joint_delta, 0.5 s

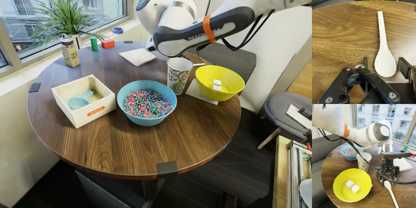R joints 5 37 -10 -81 -30 98 -57, 631 -171 12, -31 -56 -77, -88 47 0, 59. Camera 409 500 391, 34 -66 -67, -85 -53 9

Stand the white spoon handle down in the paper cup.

R500493501484496508502441
